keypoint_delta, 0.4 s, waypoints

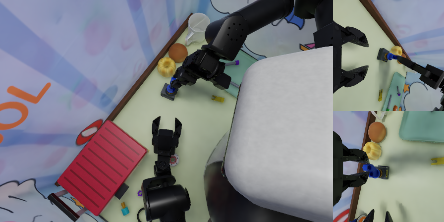R 31 759 291, -36 92 13, -33 0 -94, 25. L 5 792 134, 8 57 81, 100 0 -10, 60. Camera 871, 0 98 21, 100 0 0

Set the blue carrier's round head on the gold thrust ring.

R495504500502502487511502512 L500500500504500500495500500
